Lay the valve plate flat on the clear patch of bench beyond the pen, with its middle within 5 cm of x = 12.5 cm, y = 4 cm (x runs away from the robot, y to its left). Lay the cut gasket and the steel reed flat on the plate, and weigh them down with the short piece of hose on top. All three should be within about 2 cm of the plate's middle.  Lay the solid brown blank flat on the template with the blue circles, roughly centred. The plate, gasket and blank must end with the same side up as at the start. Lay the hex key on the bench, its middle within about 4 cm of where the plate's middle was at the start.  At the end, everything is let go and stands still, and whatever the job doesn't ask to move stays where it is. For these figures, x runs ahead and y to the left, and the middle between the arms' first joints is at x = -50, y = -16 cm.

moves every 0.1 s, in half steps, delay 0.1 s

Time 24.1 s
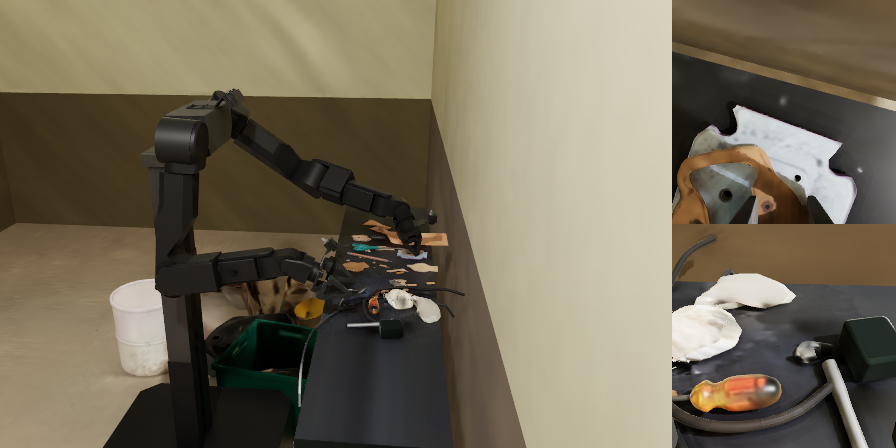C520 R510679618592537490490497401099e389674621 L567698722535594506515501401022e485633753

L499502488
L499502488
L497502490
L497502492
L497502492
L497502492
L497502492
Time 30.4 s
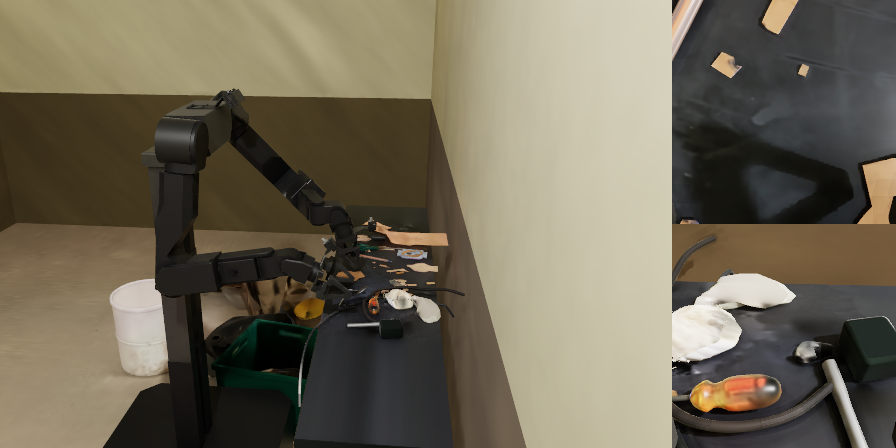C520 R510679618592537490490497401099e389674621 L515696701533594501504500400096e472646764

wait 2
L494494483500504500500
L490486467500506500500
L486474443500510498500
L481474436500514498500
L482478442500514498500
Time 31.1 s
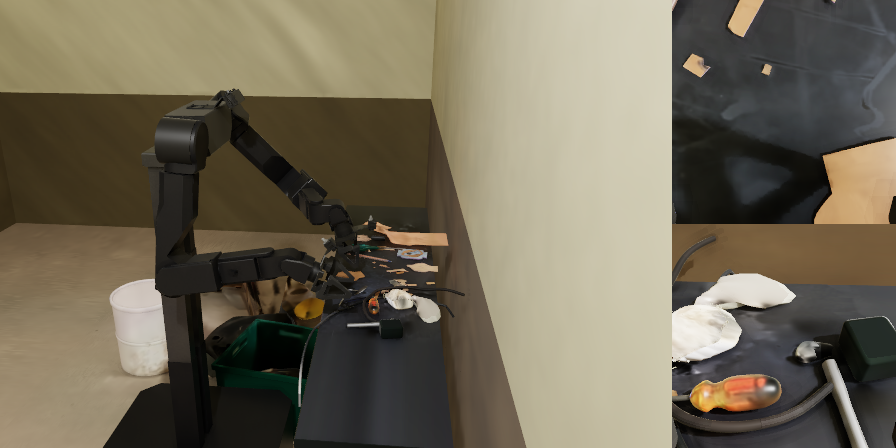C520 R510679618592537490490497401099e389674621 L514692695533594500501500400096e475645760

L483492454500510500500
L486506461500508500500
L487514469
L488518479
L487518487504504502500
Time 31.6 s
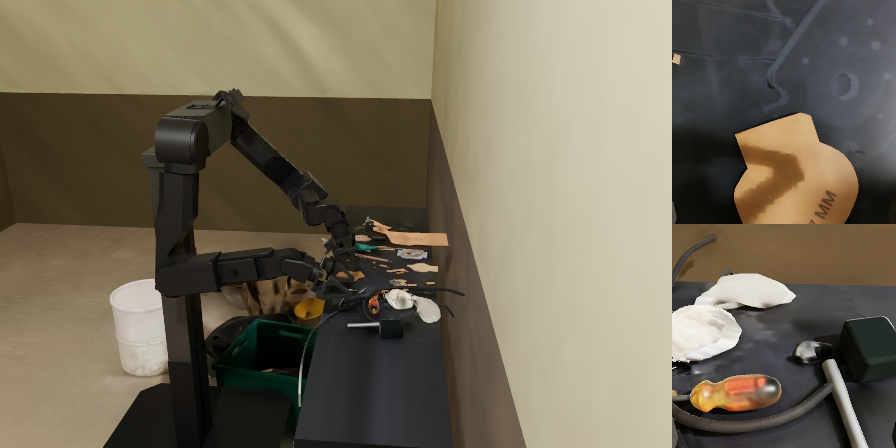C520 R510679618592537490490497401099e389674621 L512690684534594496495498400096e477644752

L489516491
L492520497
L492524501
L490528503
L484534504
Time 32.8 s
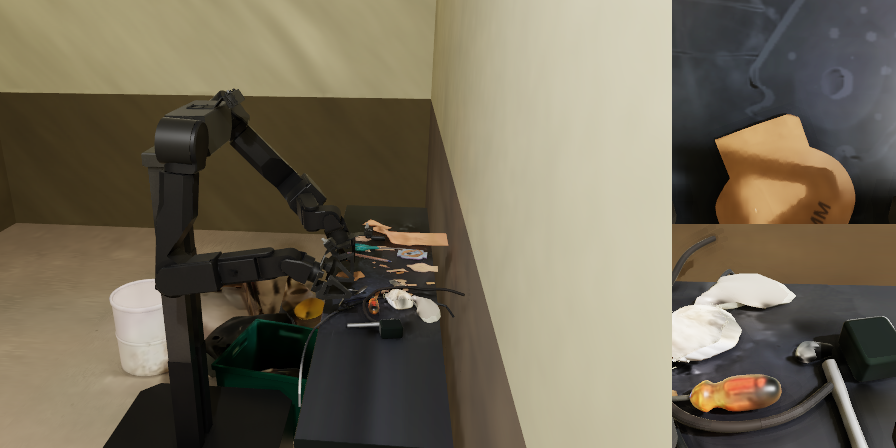C520 R510679618592537490490497401099e389674621 L512694682535594498493500400096e476646750

L492508501
L496504500
L500500500
hold
L498508496
L493514493500502500500
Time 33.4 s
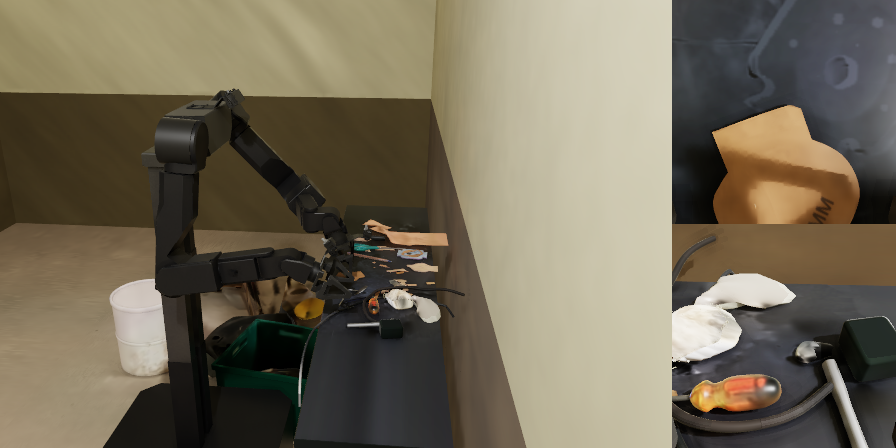C520 R510679618592537490490497401099e389674621 L511695682534594498493500400096e475647750

L491518495
L494518501
L500514502
L500512502
L500510500
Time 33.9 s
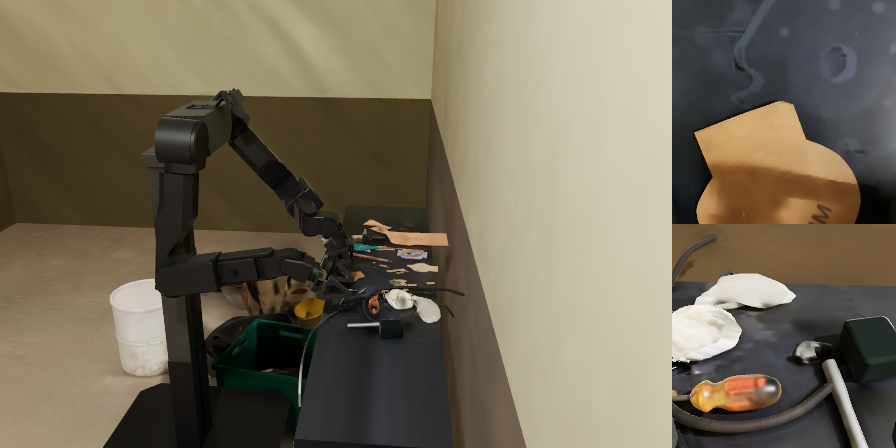C520 R510679618592537490490497401099e389674621 L510698682534594497492500400096e473649749

L500510500
L498510502
L496512502
L496512504
L494514505
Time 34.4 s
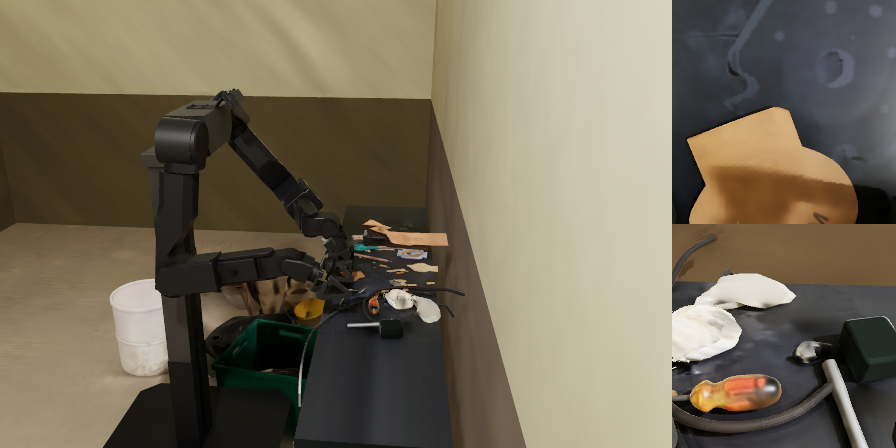C520 R510679618592537490490497401099e389674621 L510699681535594497492499400096e473650749

L494514505500500502495
L494514505502500502495
L493516507502500504490
L492514505502500504490
L492514505502500502490
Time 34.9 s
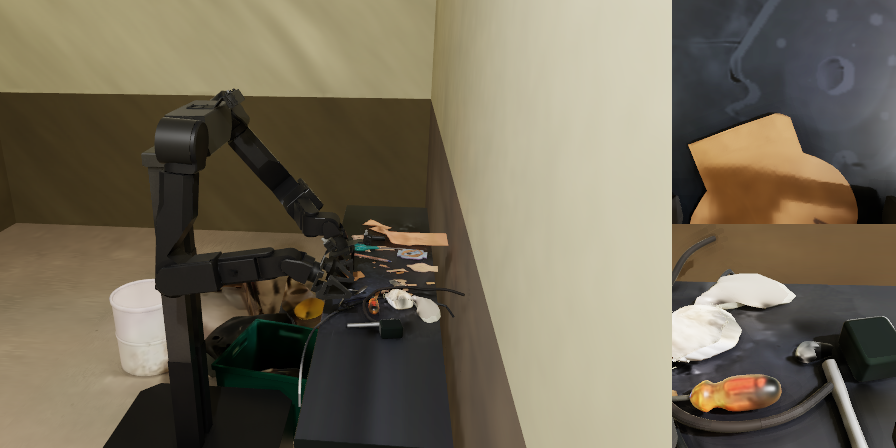C520 R510679618592537490490497401099e389674621 L511699681535594496493499400087e472650749

L490506505502502502490e492508499
L489508507502502502490
L490508505500500502490
L492508505500498502490
L490508505500500502495
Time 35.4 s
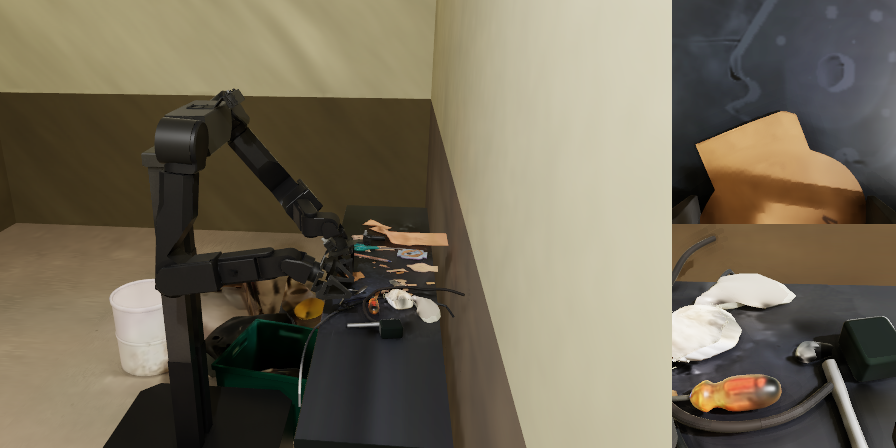C520 R510679618592537490490497401099e389674621 L511699681536593497492499400073e471651749

L490508505500500502495
L490496505500500502495
L492484505500500502505
L494468503
L504452500
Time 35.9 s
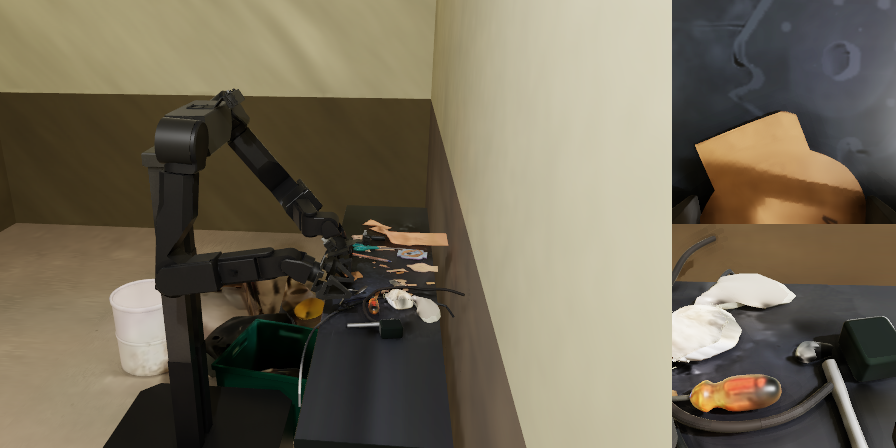C520 R510679618592537490490497401099e389674621 L509699682532595497494499400073e472650749

L514432501501504494500
L524418503501502490500e557434506
L524438501499504488500
L514466501499506492500
L507488505
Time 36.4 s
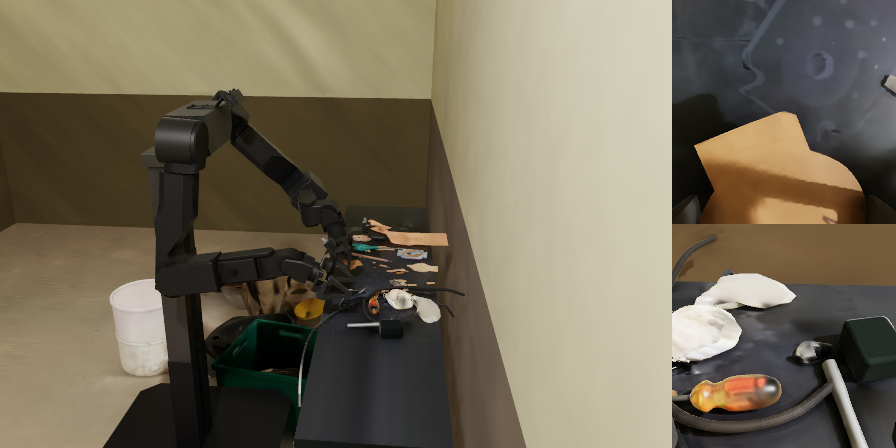C520 R510679618592537490490497401099e389674621 L509689681533594497493499400073e479642749

L507490505
L507490507
L507490505
L507492505
L504492500
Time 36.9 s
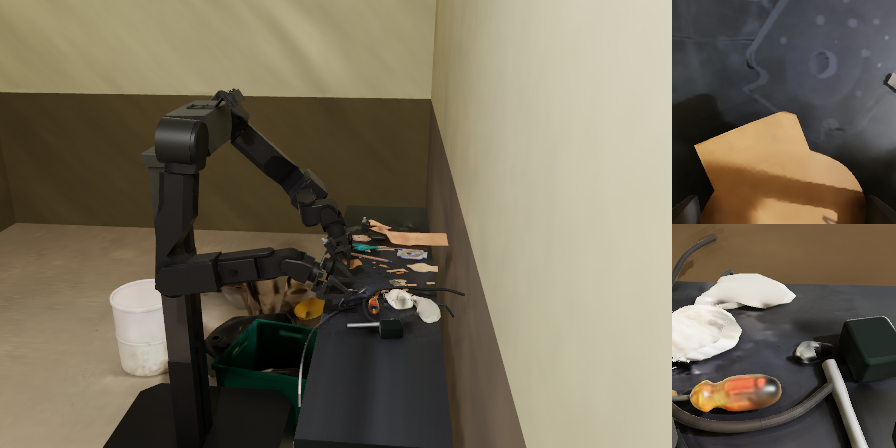C520 R510679618592537490490497401099e389674621 L509688682533594497493500400073e479642750

L504492500
L506494499
L506494501
L504498502
hold
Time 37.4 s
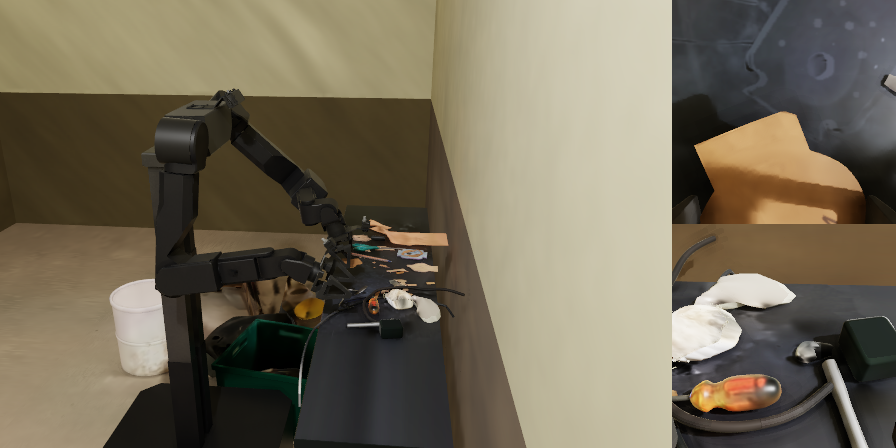C520 R510679618592537490490497401099e389674621 L509688681534594497492500400073e479642750

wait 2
L529500507500504500500
L556500514500510500500
L575504528500508502500
L582508538502506502500
L582508536502506502500
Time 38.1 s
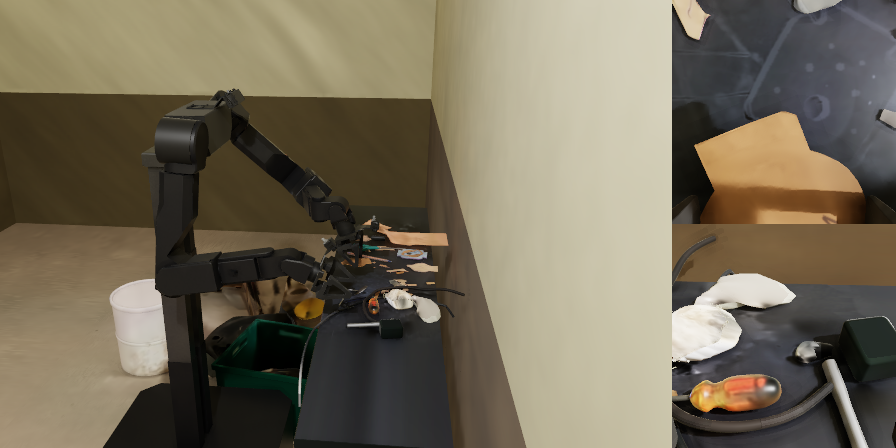C520 R510679618592537490490497401099e389674621 L518687682533594492480499402073e480640753

L559506526e514476515
L559506528502502500500e515476512
L569506527502510500500
L576512536502508502500
L562508536
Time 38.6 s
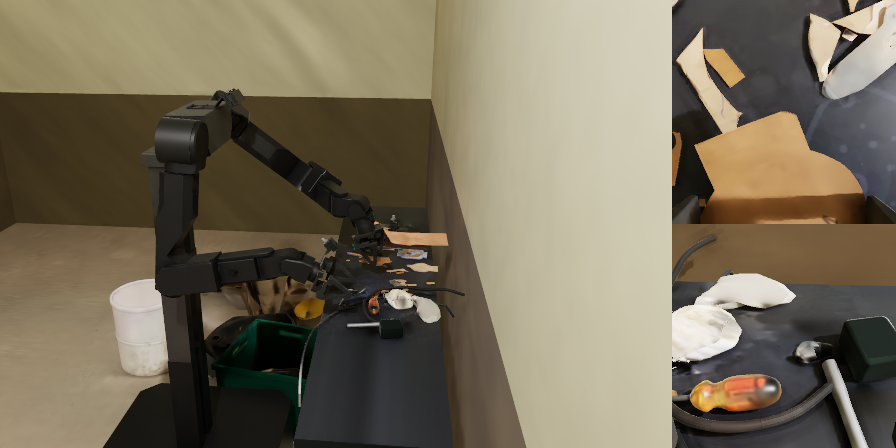C520 R510679618592537490490497401099e389674621 L533688685532594488469499405073e483635757

L560506532502500502500
L565510523500508502500
L582508532502506502500
L559504528502500502500
L557506526500502502500
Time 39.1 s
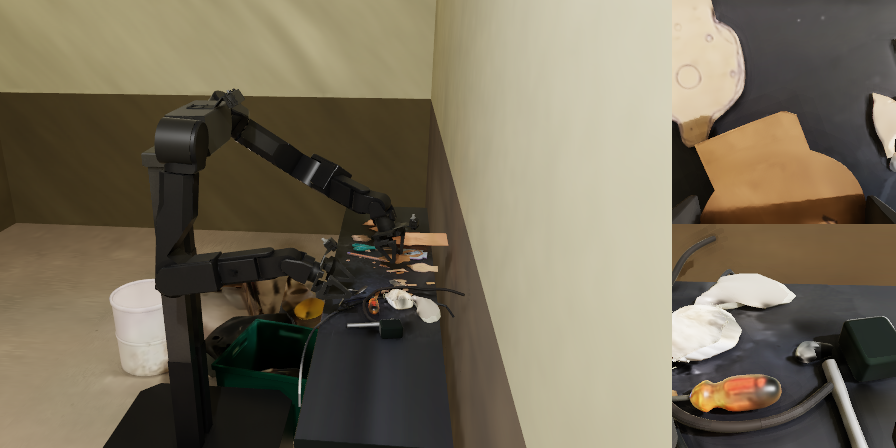C520 R510679618592537490490497401099e389674621 L549688692532594487462500408073e486629757

L560512514498512502500
L577512526500506502500
L559506522500500502500
L540520514500498504500
L528534503498502504500
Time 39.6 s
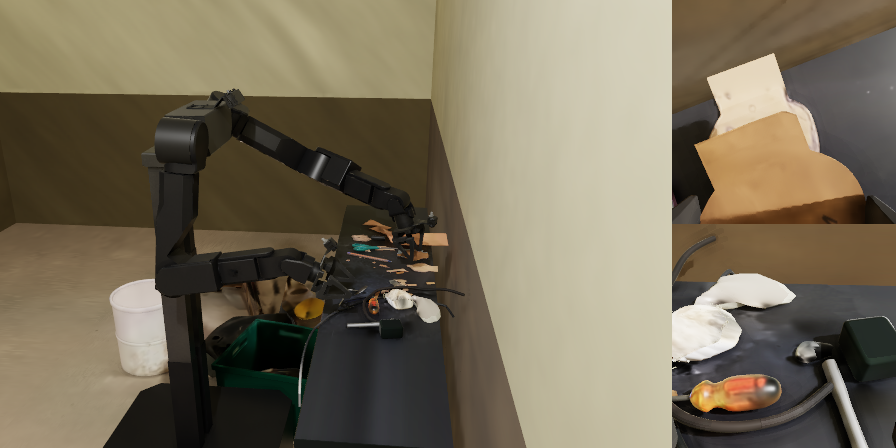C520 R510679618592537490490497401099e389674621 L563689697531594484453500412073e491622753

L526536503
L523528508502498504500
L519522506
L516518502500498502500
L506520497
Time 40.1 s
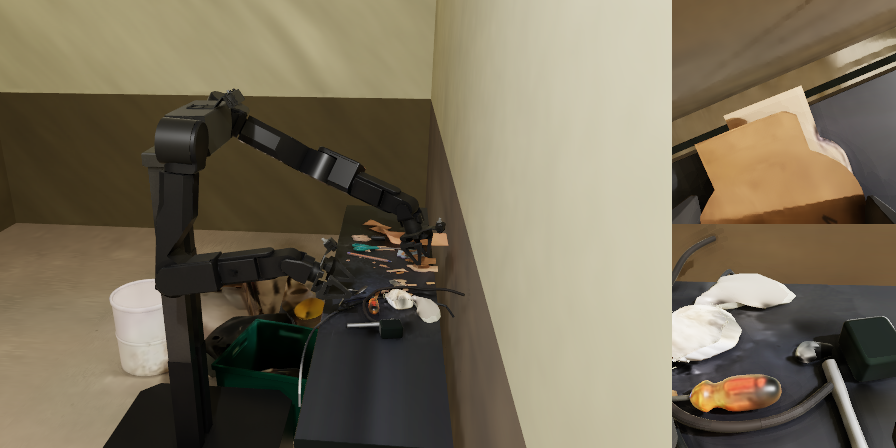C520 R510679618592537490490497401099e389674621 L569694698530594483451500413073e493620745

L498522498
L496524496
L493518493
L493518491
L493518491
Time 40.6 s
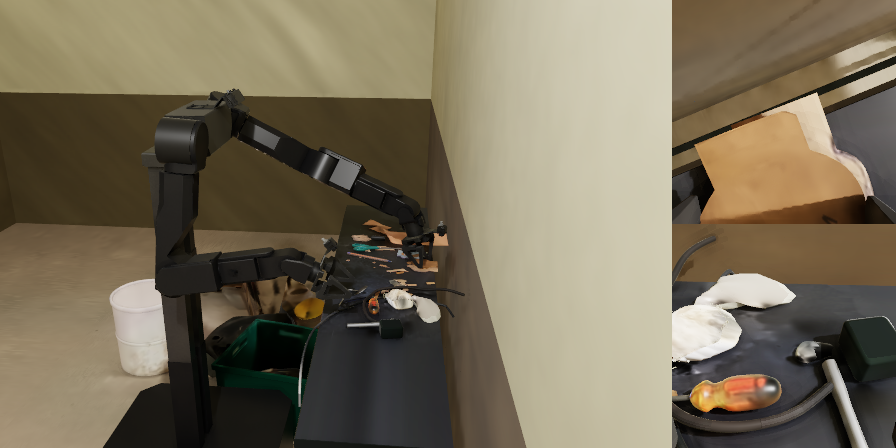C520 R510679618592537490490497401099e389674621 L570697699530594483452500412073e493619741

L493516491
L493512491
L493510491
L493508491
L493508491
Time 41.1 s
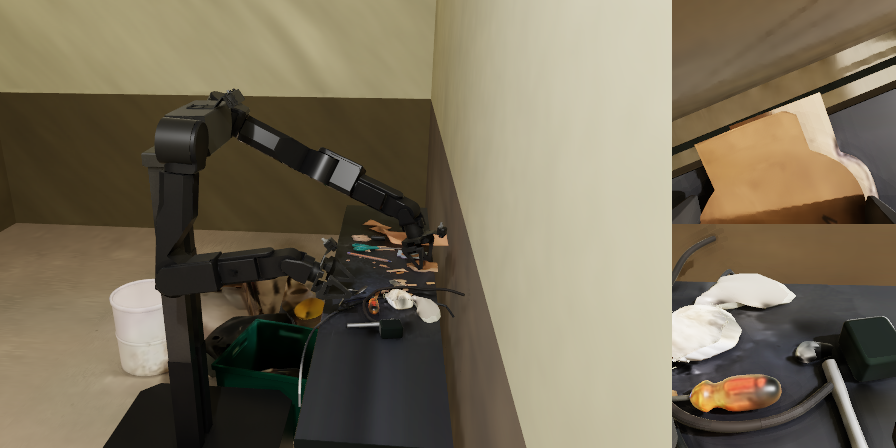C520 R510679618592537490490497401099e389674621 L570698699530594483452500412073e493619740

L493508491
L493508491
L495508494
L496506498
L498504502
hold
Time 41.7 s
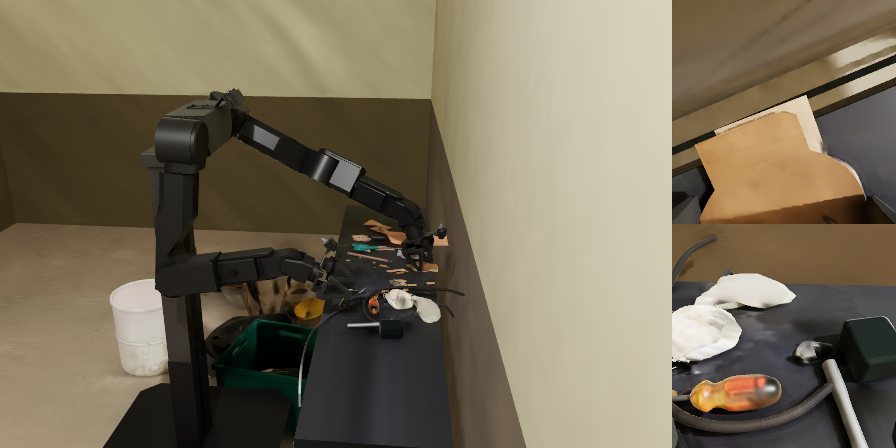C520 R510679618592537490490497401099e389674621 L570698698530594483452499412073e493619739

hold
L500500500500500500518
L500500502500500500518
L500500500500500500512
hold
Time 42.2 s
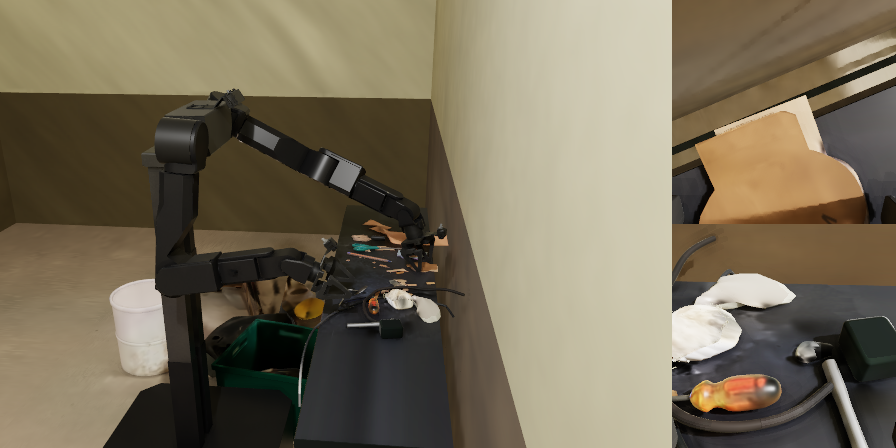C520 R510679618592537490490497401099e389674621 L570698698530594483452499412089e493619739

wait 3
L498484502
L498468502
L488452477498512496495
L479450472500516496495
L463458452500524496490
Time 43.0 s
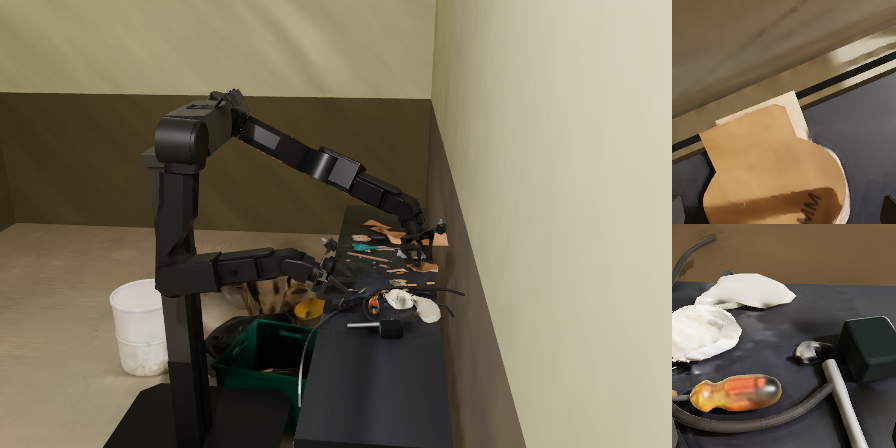C520 R510679618592537490490497401099e389674621 L568693696529594483451500413087e493619743

L451472439500528496490
L454484448500524496493
L455496458502528496490
L458498466506534495490
L454502461506538495490
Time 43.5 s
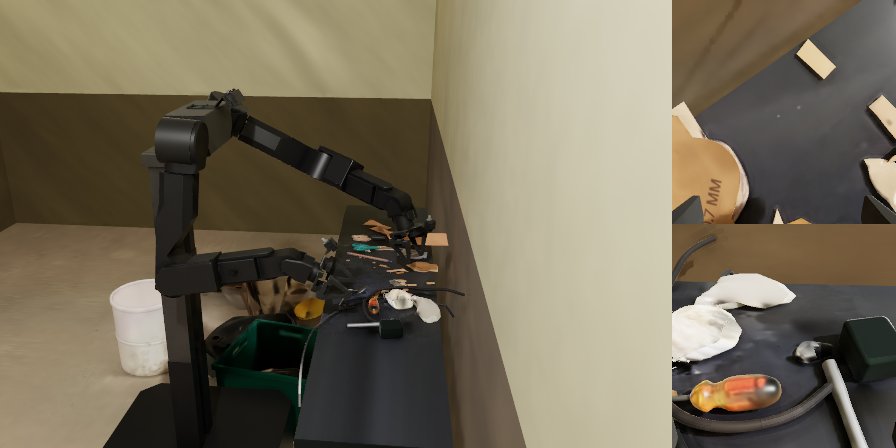C520 R510679618592537490490497401099e389674621 L559686684528593477433502426068e492620748

L453504453506538495490
L453506453504538496490
L457506454504536496490e497510488
L473502469502524496490
L474510464498512500490
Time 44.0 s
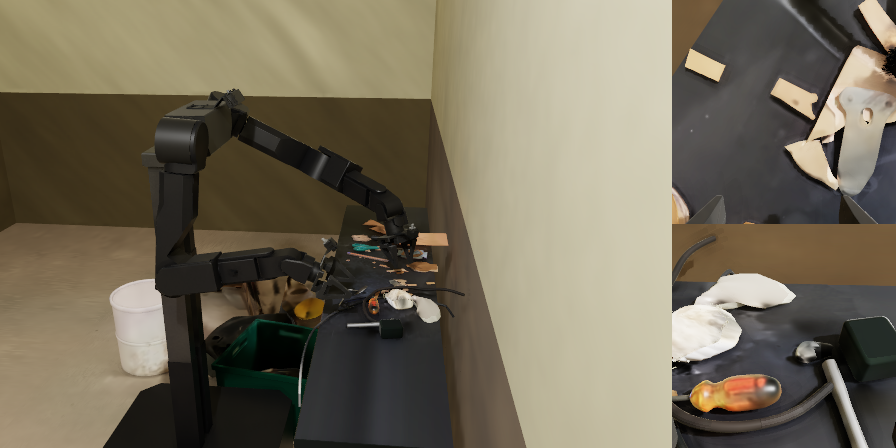C520 R510679618592537490490497401099e389674621 L550688676524594475414509450049e492620747

L475514468498508500494
L475518470498508500500
L477518476500508500500
L480516482500506500500
L486512485
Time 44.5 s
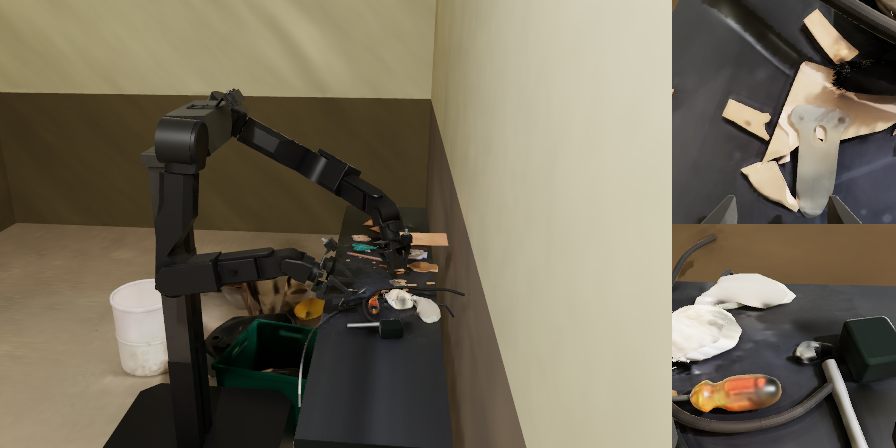C520 R510679618592537490490497401099e389674621 L546690671522594473411508455041e492622745

L489516491
L491518495
L491520495
L494524499
L496520500
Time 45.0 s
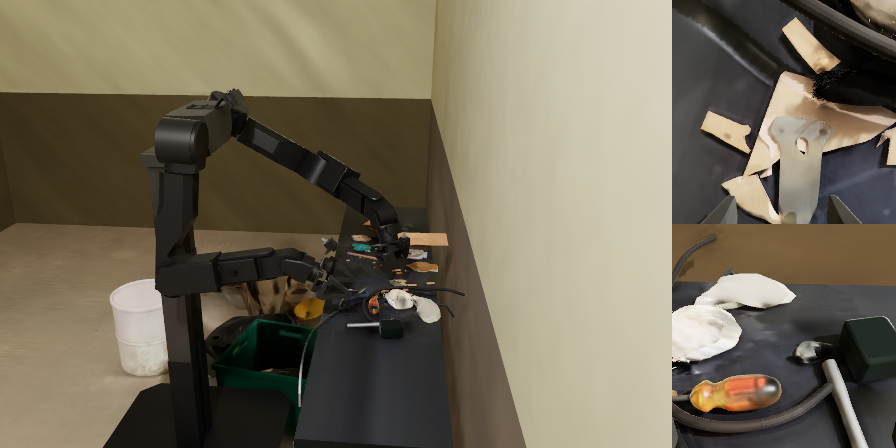C520 R510679618592537490490497401099e389674621 L545692669522593472411508456041e491623743

L496514500
L496508498
L496508498
L496506498
L496506498
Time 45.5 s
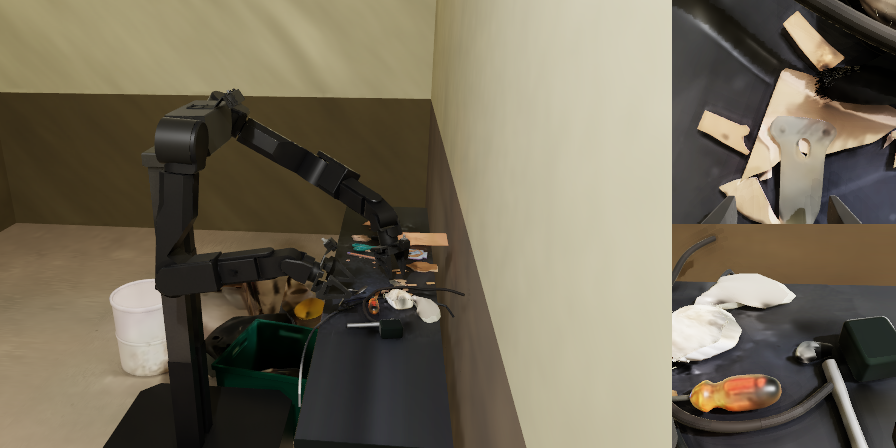C520 R510679618592537490490497401099e389674621 L545694669522593472411508456041e491623743

L496504498
hold
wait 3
L496506496500508500500
L491514493500516500500
L498518496502510500500
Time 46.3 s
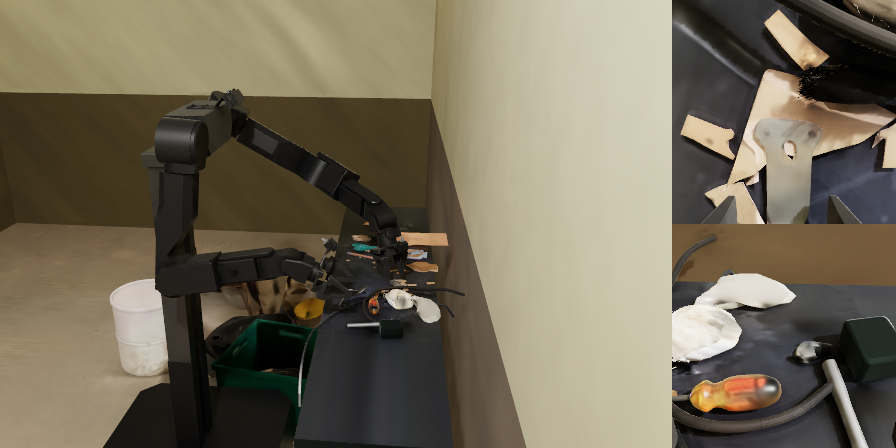C520 R510679618592537490490497401099e389674621 L543695668521593471409508460041e491624742

L504514504
L507510505
L504512504
L502512502
L500512502
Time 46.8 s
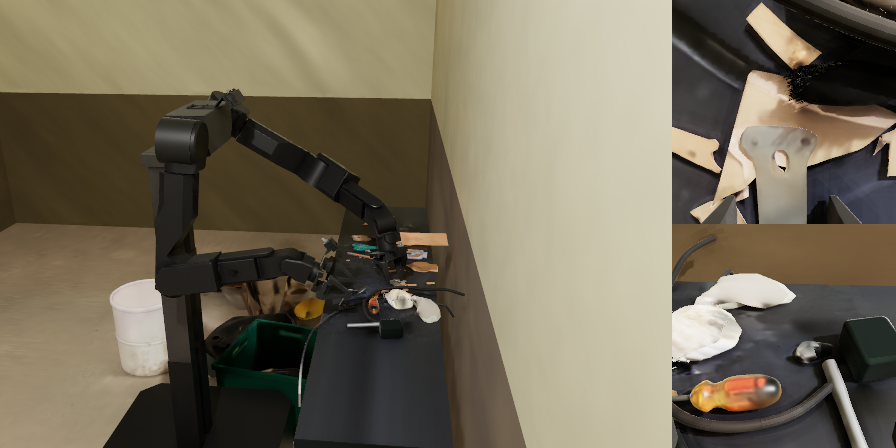C520 R510679618592537490490497401099e389674621 L543698667520593471408508463041e491624740

L500510504
L500512504
L500512504500498500495
L498512504502498500495
L498512504502498502490
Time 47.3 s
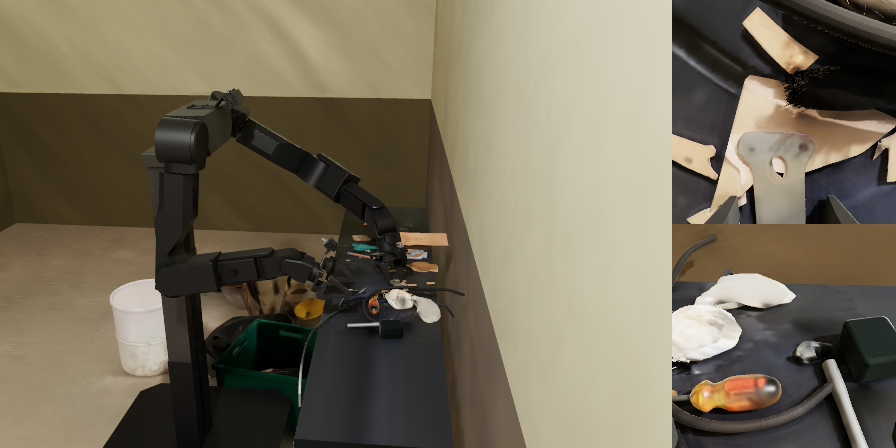C520 R510679618592537490490497401099e389674621 L543699667520593470407508463037e491624740

L499512506502498502490
L501512508502498502490
L501510510502498502490
L503510512502496500490
L503510514502496500490
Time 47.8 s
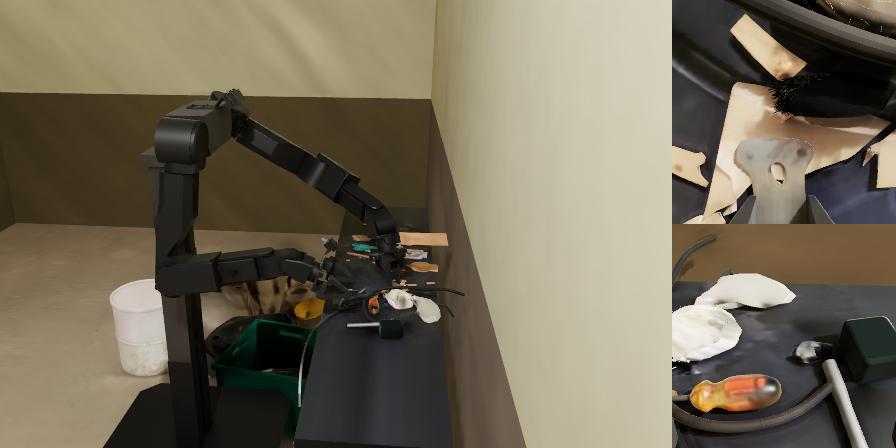C520 R510679618592537490490497401099e389674621 L543699666520593470407508464022e491624739

L501510514502496502495
L501510512502498502495
L501498512502498502495
L501488512502498502505
L501470510
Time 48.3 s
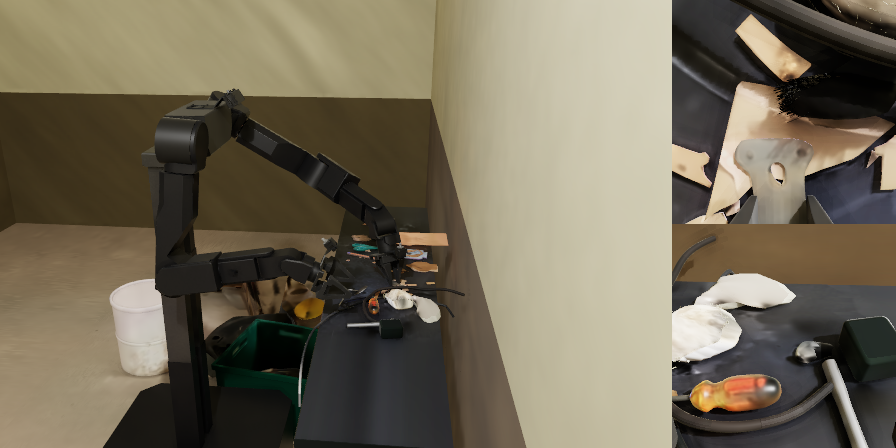C520 R510679618592537490490497401099e389674621 L543699666520593470407508463021e491624739

L500454504
L506436501
L510420497496500496500
L515430492493502495500
L519446490493502493500
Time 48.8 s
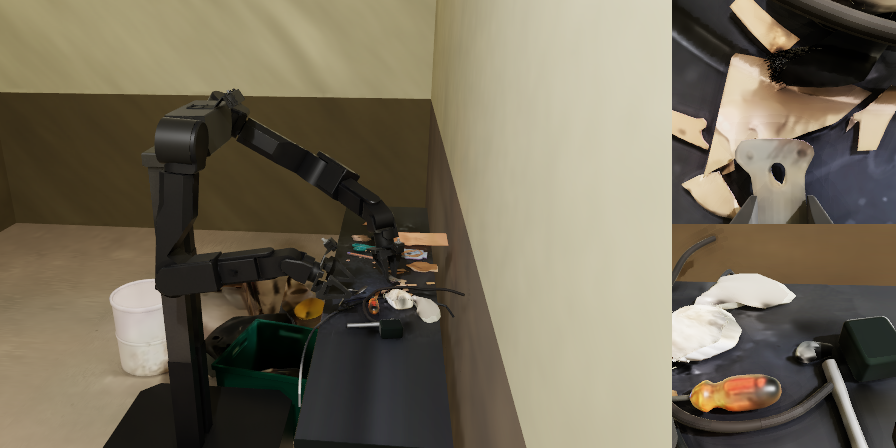C520 R510679618592537490490497401099e389674621 L541694668518595474408507463021e491623743

L514468499
L510474499
L510474499
L512476501
L512478501
